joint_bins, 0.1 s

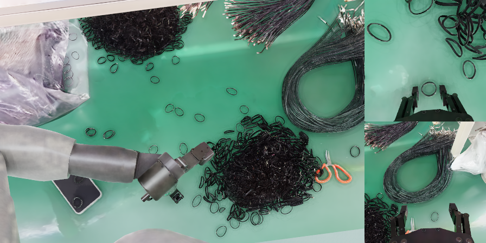R joints -5 18 22 -115 -10 56 47, 471 -332 213, 78 20 -59, 26 -97 2, 72. L joints -47 43 91 -114 -121 40 68, 241 107 14, 6 -4 -100, -52 -85 0, 38. Camera 123 37 896, 33 10 -94, 30 -95 0

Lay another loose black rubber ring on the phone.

128 128 128 128 128 128 128 255 128 128 128 128 128 128 128 103
